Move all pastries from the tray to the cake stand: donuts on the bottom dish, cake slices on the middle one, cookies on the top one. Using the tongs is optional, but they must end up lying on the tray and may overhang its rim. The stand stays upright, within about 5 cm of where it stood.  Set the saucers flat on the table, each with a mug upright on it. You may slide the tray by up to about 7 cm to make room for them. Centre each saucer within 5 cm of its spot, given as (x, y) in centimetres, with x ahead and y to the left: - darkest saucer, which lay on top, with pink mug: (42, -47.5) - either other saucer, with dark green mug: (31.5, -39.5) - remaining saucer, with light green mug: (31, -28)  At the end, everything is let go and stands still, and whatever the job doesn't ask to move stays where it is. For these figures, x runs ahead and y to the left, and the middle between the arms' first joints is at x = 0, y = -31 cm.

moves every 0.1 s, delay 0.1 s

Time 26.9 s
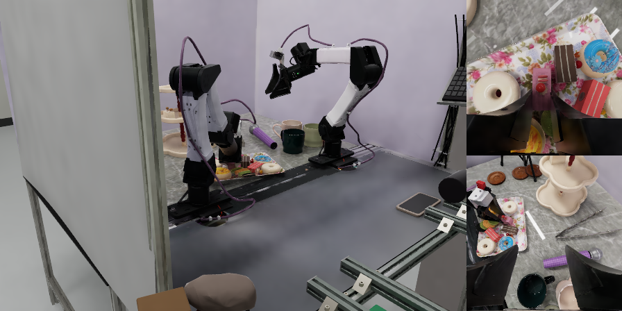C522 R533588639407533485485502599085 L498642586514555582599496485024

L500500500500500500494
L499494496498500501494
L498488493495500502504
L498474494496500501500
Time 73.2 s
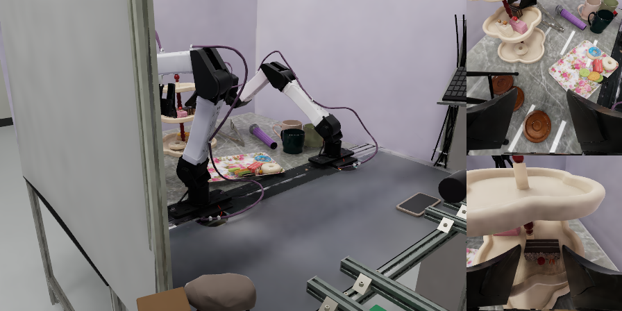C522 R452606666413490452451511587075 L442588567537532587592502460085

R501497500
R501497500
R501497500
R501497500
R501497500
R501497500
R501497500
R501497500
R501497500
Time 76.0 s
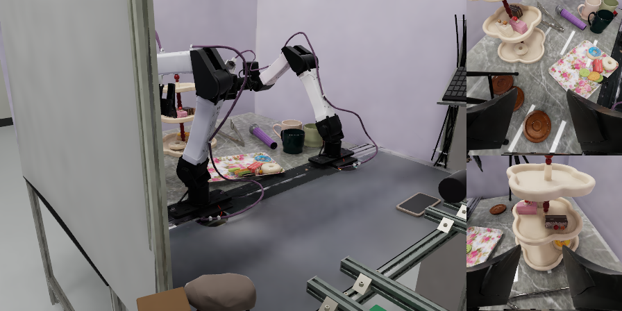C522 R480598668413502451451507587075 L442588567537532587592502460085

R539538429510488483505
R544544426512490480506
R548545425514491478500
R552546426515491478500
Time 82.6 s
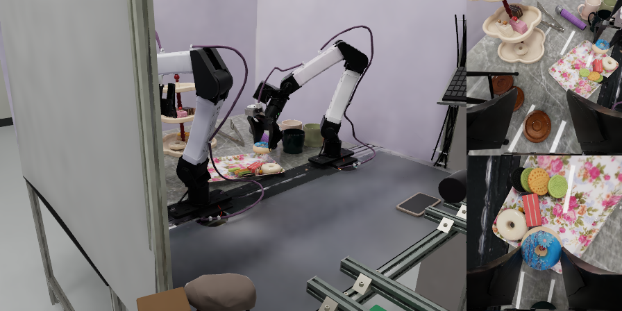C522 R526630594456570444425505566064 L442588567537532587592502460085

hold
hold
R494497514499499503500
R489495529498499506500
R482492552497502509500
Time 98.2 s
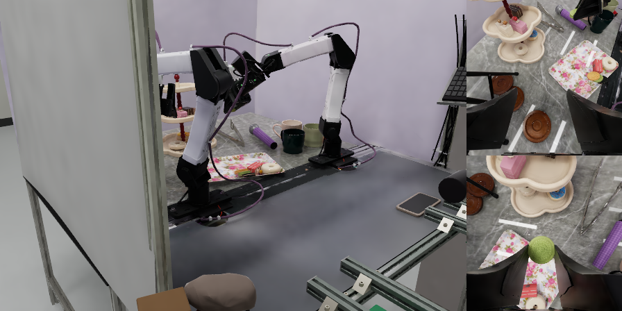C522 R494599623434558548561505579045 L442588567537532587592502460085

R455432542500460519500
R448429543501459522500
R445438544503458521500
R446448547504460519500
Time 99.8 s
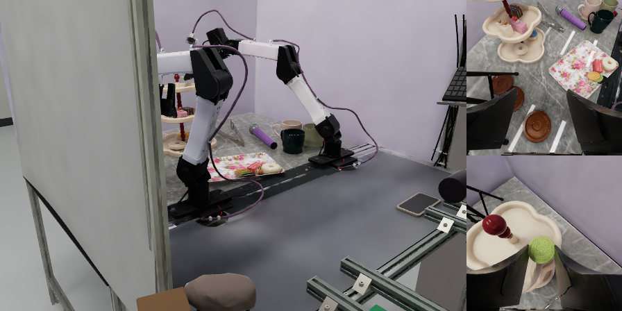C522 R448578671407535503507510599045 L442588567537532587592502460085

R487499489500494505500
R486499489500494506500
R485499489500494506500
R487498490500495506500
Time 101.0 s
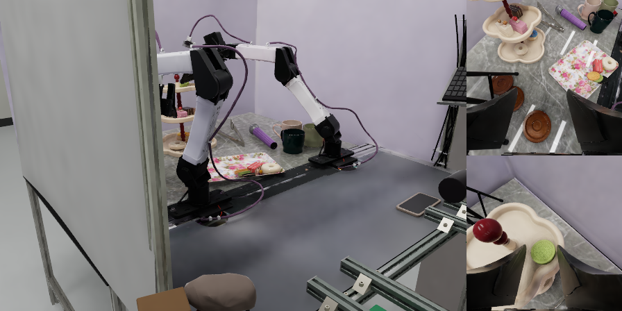C522 R444582671406533502505510599057 L442588567537532587592502460085

R498499495
hold
hold
hold
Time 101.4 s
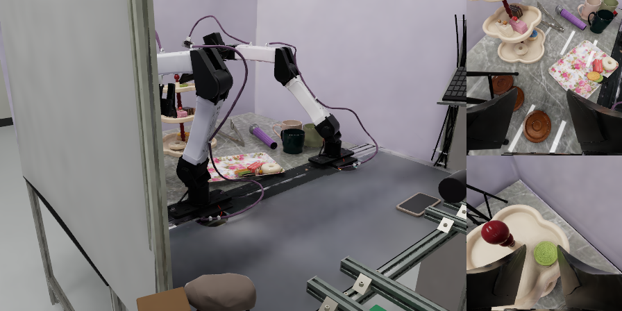C522 R443581669405531498502511599057 L442588567537532587592502460085

R501501502
R501501502
R501501501
R501501502
R501501501
R501501501
hold
R501501501
R501501501
R501501501
R505493501 L509509502494499499500
R509486501 L519519503488497497500
R516478501 L538533504481496496500
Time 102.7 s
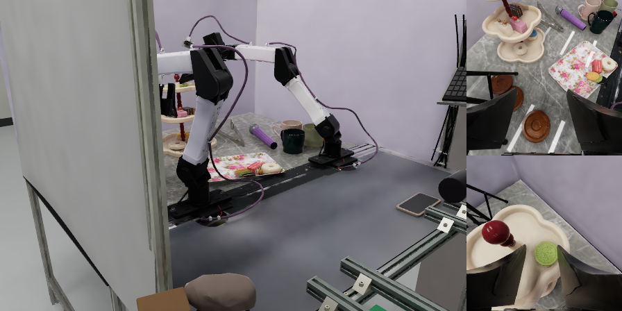C522 R443581669405532498501511599057 L443589567537533587592500460085

R521469501 L551543505477495497500
R534462500 L556548506475494498494
R548454500502500504500 L554549507474492498494
R560452498502500504500 L552548510475491498492
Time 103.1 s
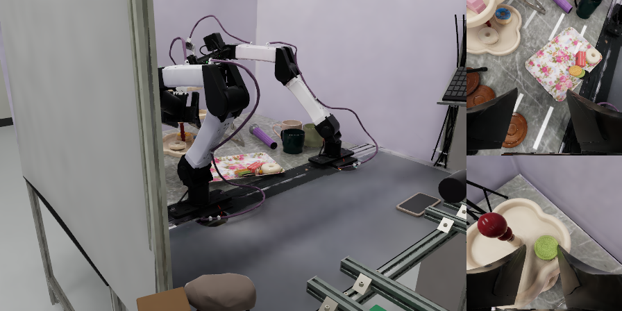C522 R447583668407536497502514599057 L465600567544549575589489455082

R563451499503500505500 L551548513476490498500
R564460492505497506500 L553546514478491499494
R565472483506495506500 L554544515481492500500
R570486472507492505508 L546538515484493501500
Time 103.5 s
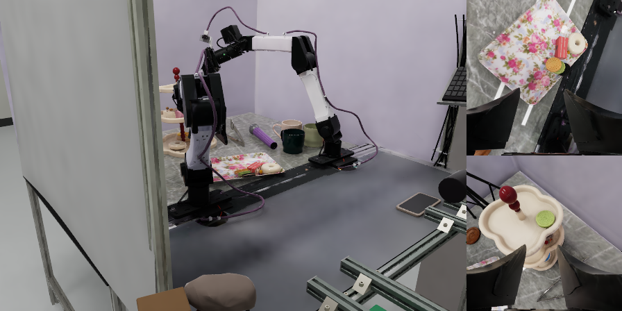C522 R466576668407537499506516599057 L487615565551566556585475453074

R573490467509491507508 L540534515487494502500
R574491464511489508513 L527525516492493502500
R573493463511488509507 L519517516497493502500
R572495463512487509511 L509506516502494501500
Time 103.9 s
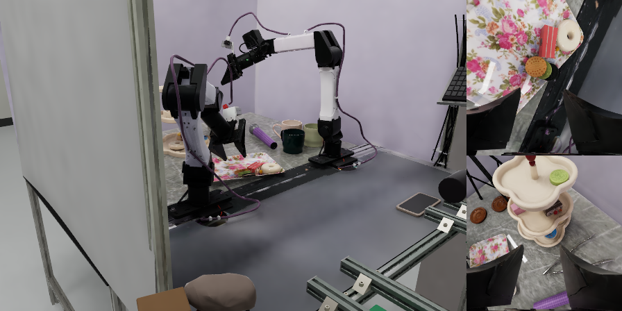C522 R490581659408539495501515599068 L501626565551576540584466457073

R571501462511487508506 L502503515503494501500
R572507461510487506510 L499502512504495501500
R572511460508487504506 L498501511504496502500
R565513463506488502509 L498501510504497502500
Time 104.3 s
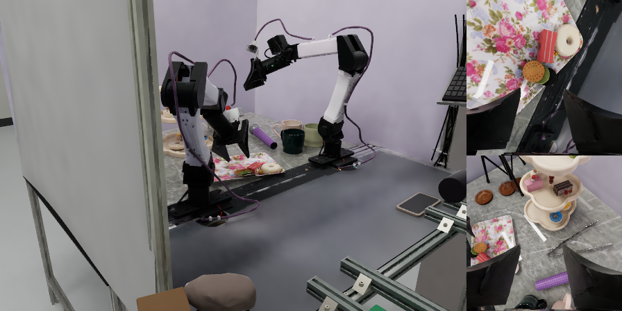C522 R513584649407535492494507600079 L503627567550576541585466460073

R557515466504490501505 L498501509504497502500
R541512471502491501505 L499501507503498502500
R530510475500492501500 L499502504
R517505481499492501500 L500501502
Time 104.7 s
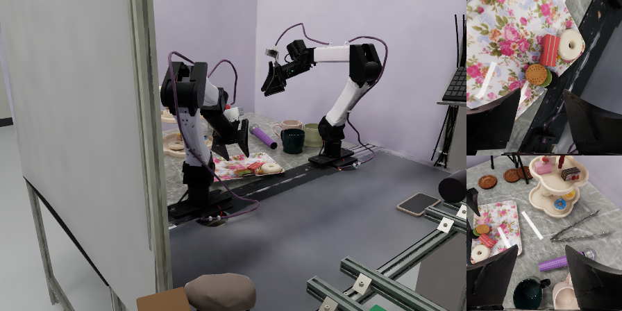C522 R530587643407534491490501600086 L503627568548576544586468461073

R510503485498493501500
R505501487498494501500
R503500489498495501500
R502499491498496502500
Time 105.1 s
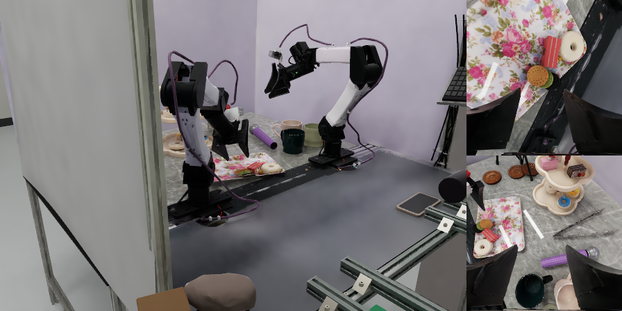C522 R533588641407535488487501599087 L503627569547576545587469461073

R502499492498497502500
R502499493498498501500
R502499495
R501499496
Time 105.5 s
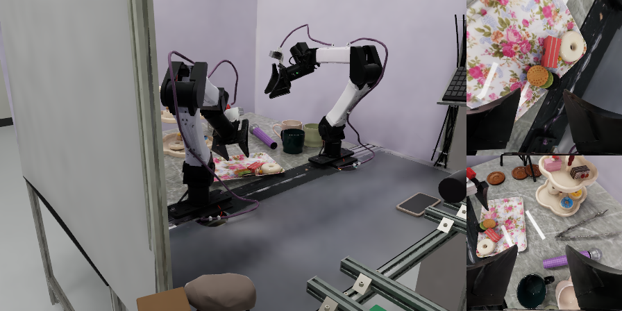C522 R533588639407534485485502599087 L503627569547576545587469461073

hold
hold
hold
hold
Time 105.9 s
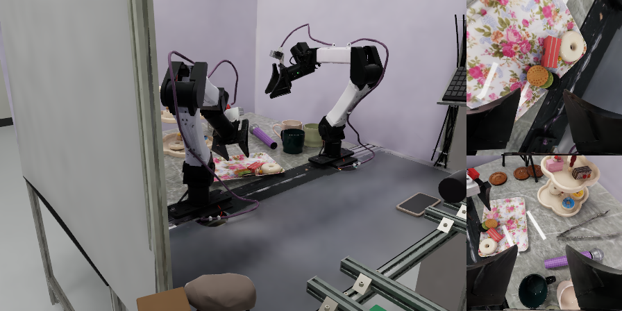C522 R533588638407533484484502599087 L503627569547576545587469461073

hold
L503510505501500498494
L505520512502500497494
L507528512500500497494
L508527512500500496500
L509516513503500496500
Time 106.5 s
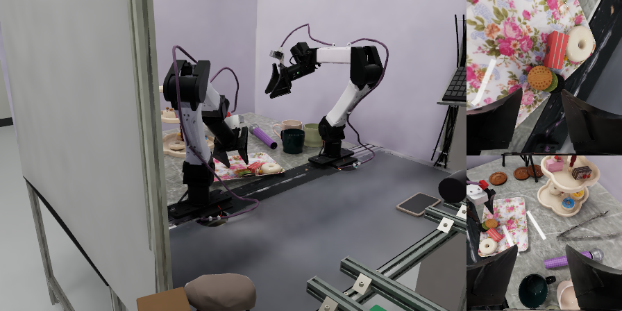C522 R533588638407533484484502599087 L503634569547577542587468462067

L510509513505500496500
L510506512505500496500
L509506512504500497500
L507506511504500497500
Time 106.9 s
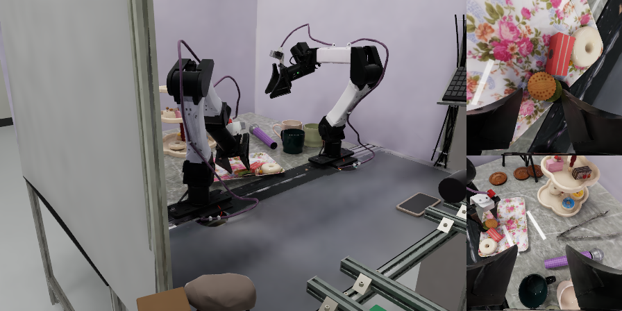C522 R533588638407533484484502599087 L505640571548577542587467463066

L506506509503500498500
L505504505
L503503502
L502502500
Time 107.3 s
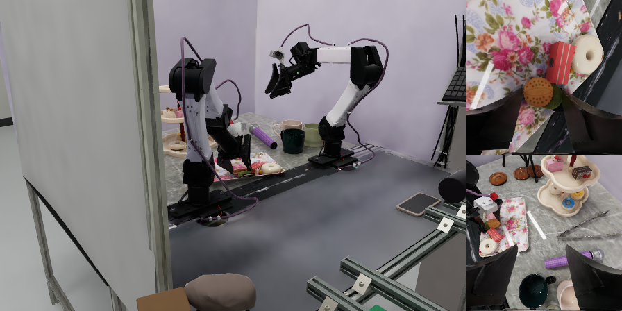C522 R533588638407533484484503599087 L506642574549575544586466462066

L500502499
L500502499500500499494
L500502499500500499494
L500502499500500500488
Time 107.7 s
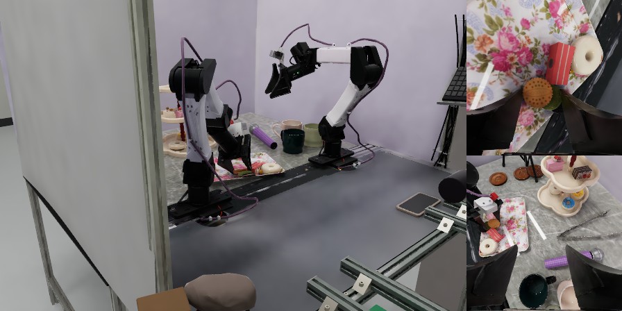C522 R533588638407533484484503599087 L507642574549575544586466462063

L500501498499500500488
L500501498499500500488
L500501498499500500488
L500501498499500500488
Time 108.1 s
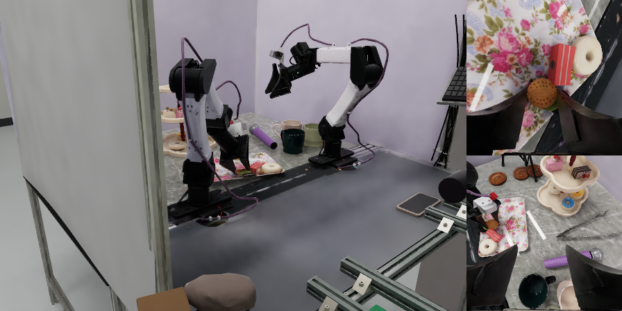C522 R533588639407533485485502599087 L507642574550574545586466462050

L500501498499500500494
L500501498499500500494
L499493495498500501494
L498484493496500501504
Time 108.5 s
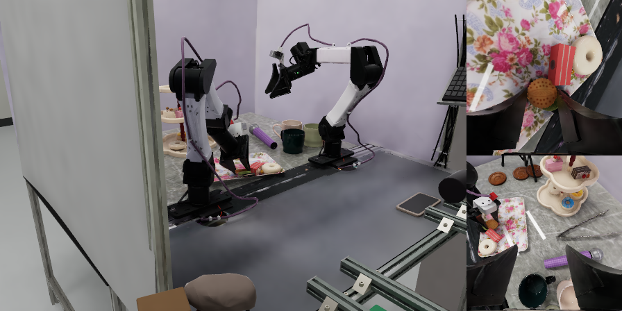C522 R533588639407533485485502599087 L507642574550574545586466462049

L499471494497500501500
L500459499499500500500
L501457506503500499500
L502459511505500499500
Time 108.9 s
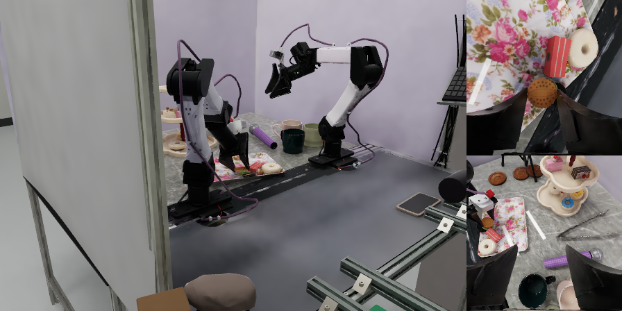C522 R533588639407533485485502599087 L506637571549577541586465464049

L502471509505500499500
L502479508504500499500
L502482508504500499500
L502482510505500499500
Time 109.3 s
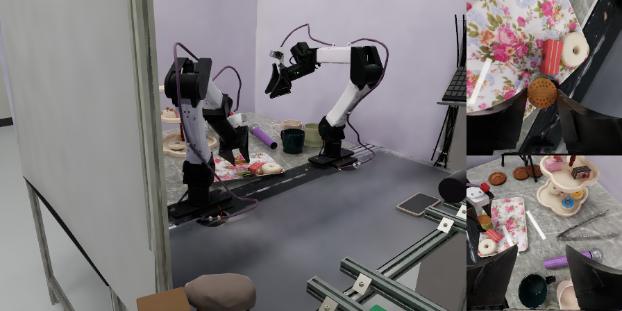C522 R533588639407533485485502599087 L506633571549577541586465464049

L503481512506500499500
L503480514507500498500
L503482513507500498500
L502488509505500499500
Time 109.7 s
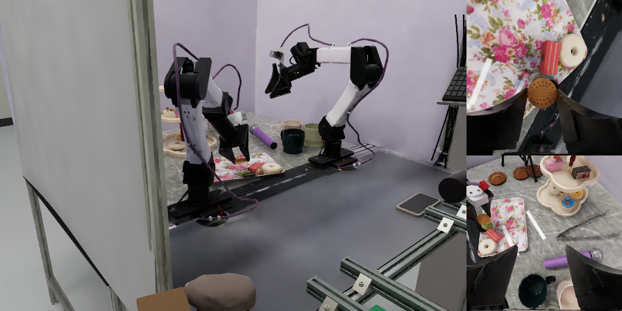C522 R533588639407533485485502599087 L506631572549577542586465463049

L501495504
hold
hold
hold
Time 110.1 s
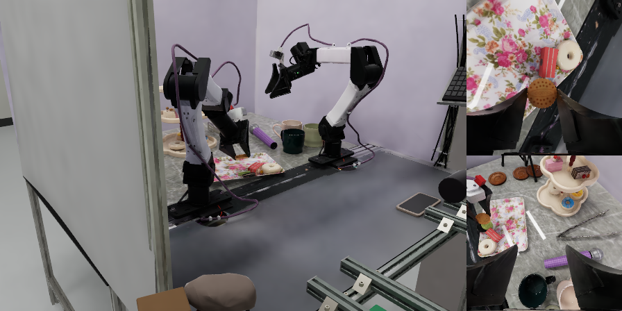C522 R533588639407533485485502599087 L507628573549575544586465462049

L488492506502500501500
L477483511503499502500
L461468520506499502500
L448458526508498502500
L443453527509498502500
L443452526509499502500
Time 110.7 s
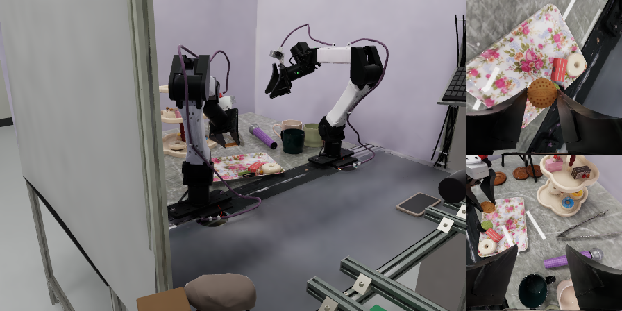C522 R533588639407533485485502599087 L498620581546572551588468465049

L446455524507500502500
L447459524505500501500
L447460525505500500500
L447459526506500500500
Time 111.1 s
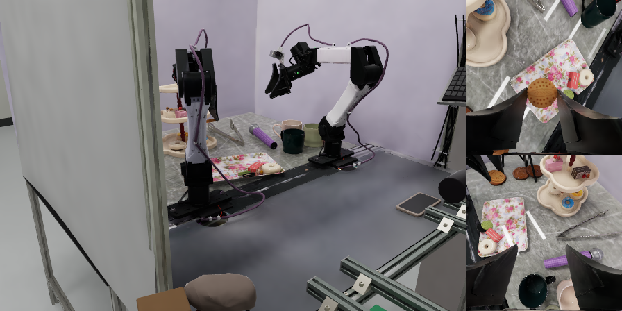C522 R533588639407533485485502599087 L479601593540565564591476468049

L447460527507500500500
L447461528508499500500
L446465531510498500500
L444467534512497500500
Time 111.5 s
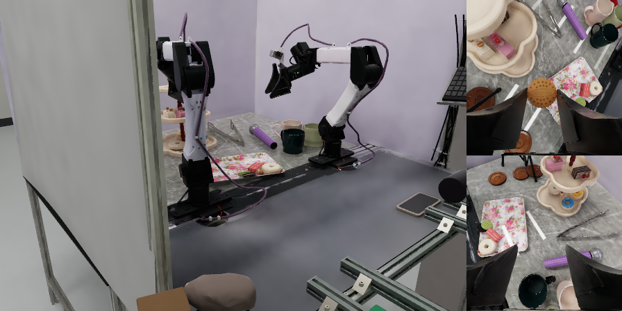C522 R533588639407533485485502599087 L458584605534558574594482471049

L441469539515496501500
L438468545519495502500
L438471547520494502500
L439471548521493502500
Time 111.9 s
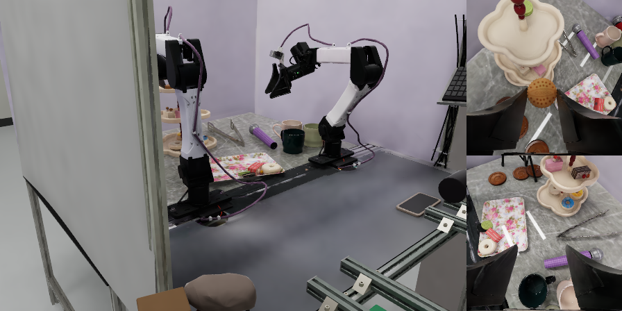C522 R533588639407533485485502599087 L440574617528547584596488475049

L456482548516494500500
L471491548511495499500
L488501546507497498500
L497507545504498498500
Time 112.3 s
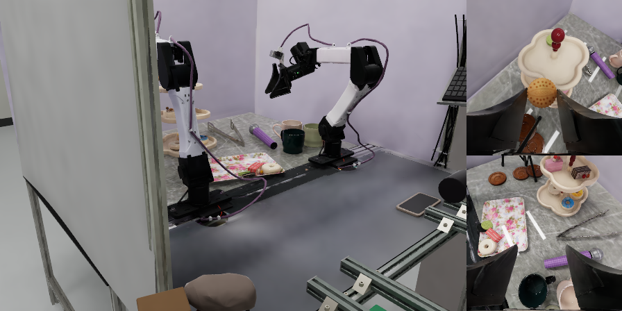C522 R533588639407533485485502599087 L426569631522534591598493479049

L504511545
L504512545
L500513538501497500500
L497515531501496500500
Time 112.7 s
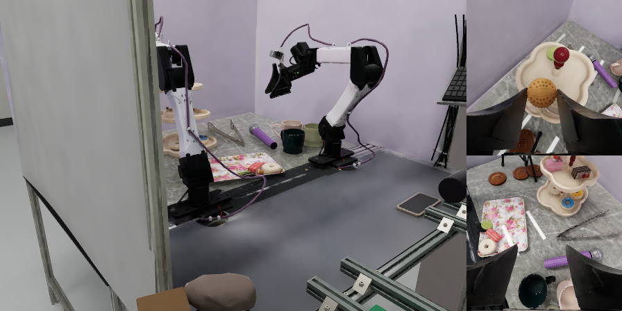C522 R533588639407533485485502599087 L429572644524532592597492477049

L495517521500496500500
L494516516501496500500
L494515514501497501500
L495516513
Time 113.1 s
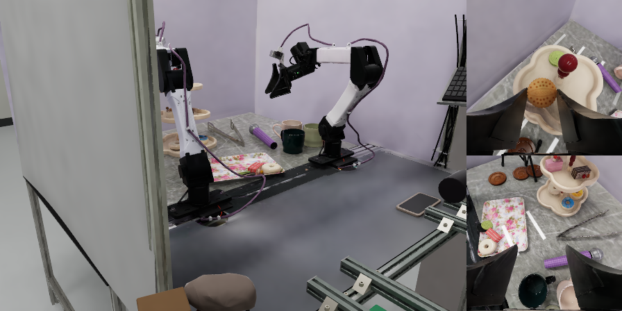C522 R533588639407533485485502599087 L430576649523533592597491478049

L496520511
L496524511
L496523508498498499500
L496522506498498499500
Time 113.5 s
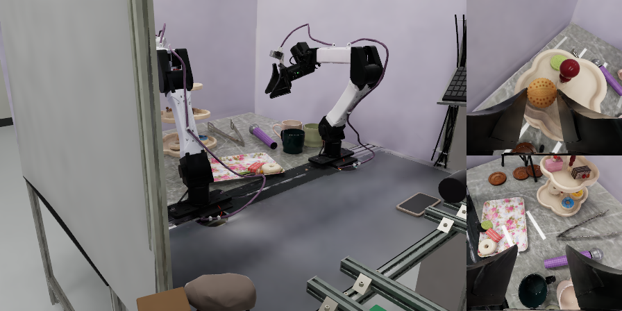C522 R533588639407533485485502599087 L429576652522530593597494478049

L496521504497498498500
L496520503497498498500
L496519503497498498514
L497519503497498499511
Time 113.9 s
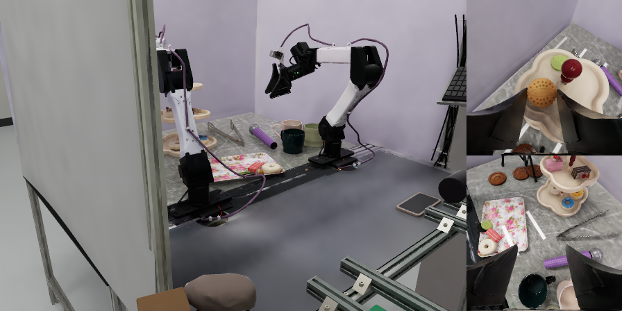C522 R533588639407533485485502599087 L429577652522530593597494479050

L497518503497498499509
L497514502498498499500
L499506501
hold
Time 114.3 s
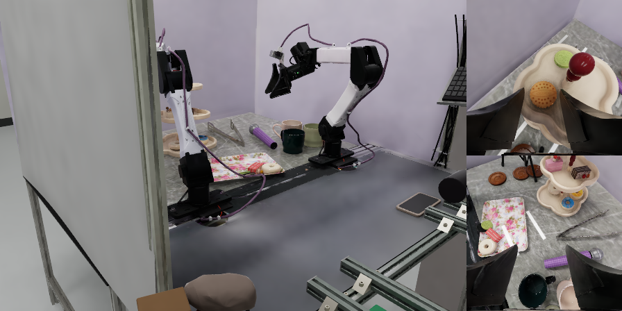C522 R533588639407533485485502599087 L428582653521532592598492480060

L500496500
L501496499
L501497499
L501497499
L501497499
L501497499
L501497499
L501497499
L501497499
L501497499
L501497499
L500497499
L500497499
L500489495
L499481491
L498474485
L497466479
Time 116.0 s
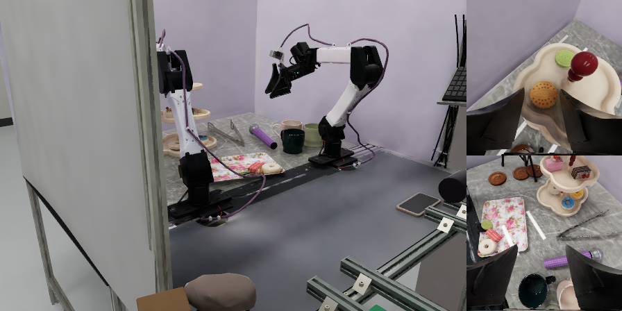C522 R533588639407533485485502599087 L429582653521532592598491481060

L495462466
L491460454
L487463444
L487472439
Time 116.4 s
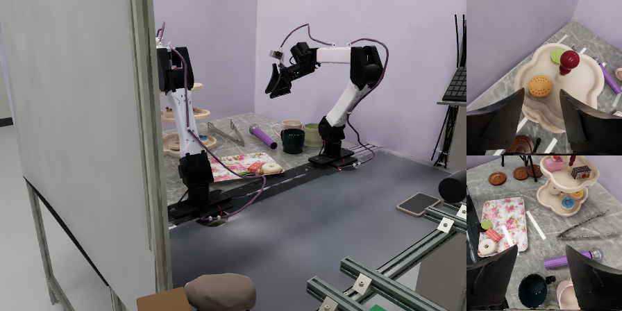C522 R533588639407533485485502599087 L429576648521533592598490481060

L504494440496503501500
L521514441492505500500
L542535444487507499500
L553543446485507499500
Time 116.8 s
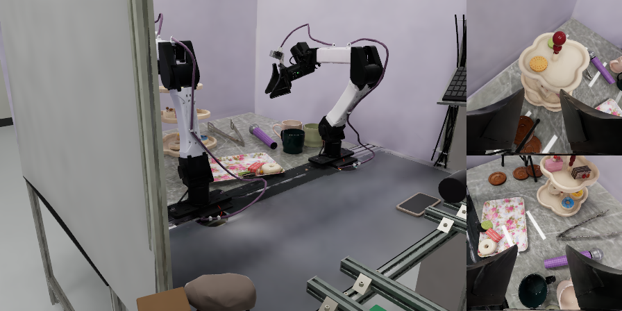C522 R533588639407533485485502599087 L427569630519532593598492483060

L559546450485507500500
L561547452485506501500
L559548452484504502504
L554549452484503502500
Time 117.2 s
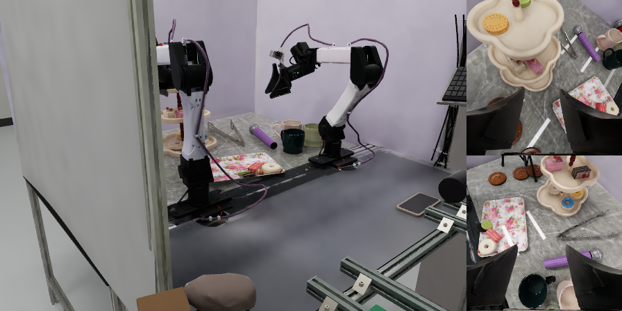C522 R533588639407533485485502599087 L448583611526546585596486477060

L552549452483502502505
L552551452482501502500
L553552452481499500500
L553552452481498499500
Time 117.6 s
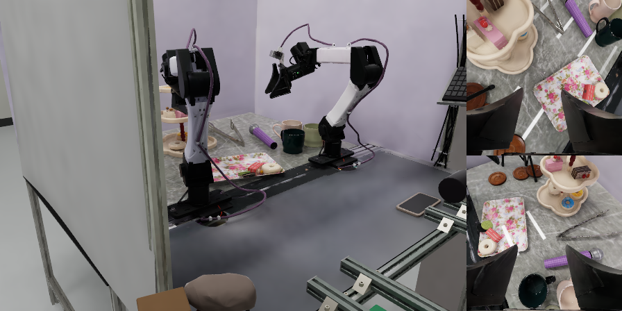C522 R533588639407533485485502599087 L467596597530557576595485473065

L552551452481497499500
L551551452480496499500
L551550453481496499505
L551549454481496499505
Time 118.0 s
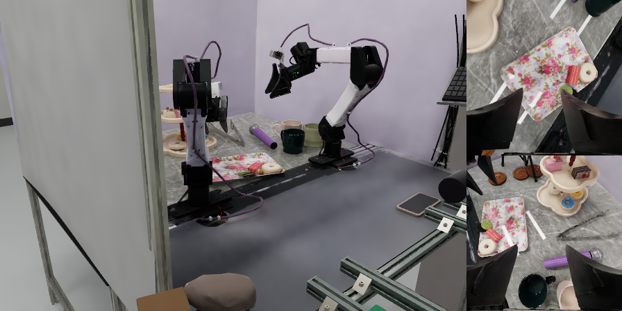C522 R533588639407533485485502599087 L485609583534567566594481471065

L543543460483496500500
L537536468486496500500
L525526480491495501500
L517520487494495501500
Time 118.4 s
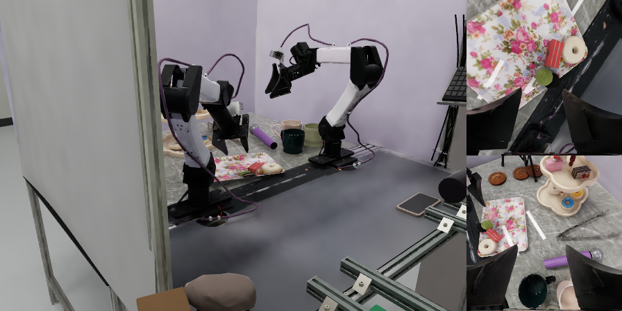C522 R533588639407533485485502599087 L503623567537578551592475470070

L508513495496495501500
L501508501498495502500
L498505503498496502500
L497505502498497502500
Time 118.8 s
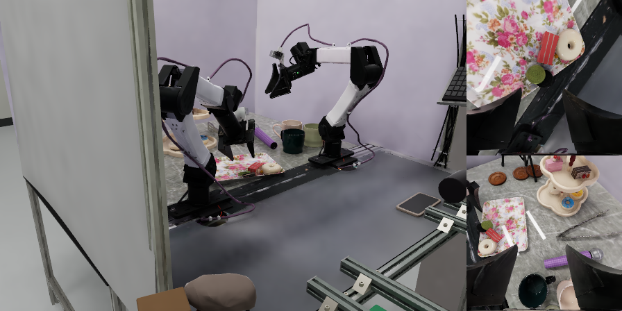C522 R533588639407533485485502599087 L507626564537579550593474473070

L497506501498498502500
L497506501498499502500
L498505501
L498504500
